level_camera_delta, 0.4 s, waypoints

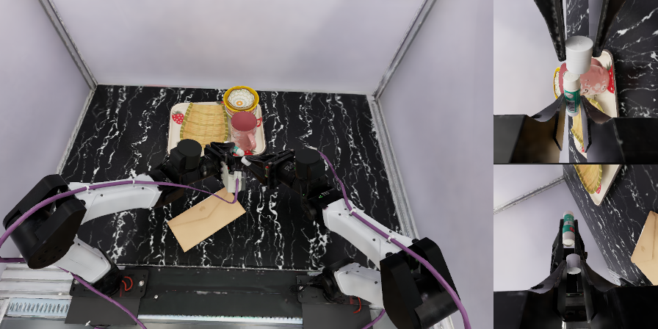R 30 683 423, -62 35 70, 4 91 -41, 18. L -26 702 475, 78 30 55, -2 89 -46, 19. Camera 870, 2 86 52, 100 -2 0

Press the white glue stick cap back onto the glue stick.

R500495501503500501482 L499499501501499499481
